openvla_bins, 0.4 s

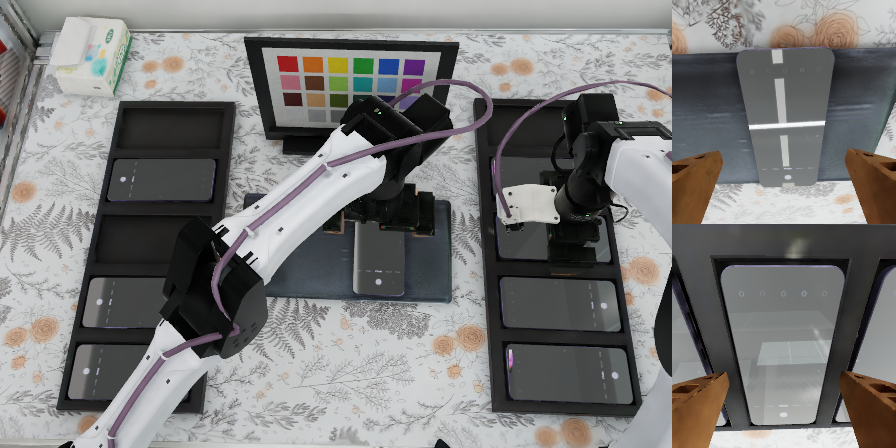R 319 11 895, 2 39 92, 4 -92 39, 88. L 60 6 882, 3 42 91, 100 5 -6, 97. Camera 863, -2 -42 -91

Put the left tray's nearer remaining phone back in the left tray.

128 128 128 128 128 128 231 128 131 136 129 127 127 254
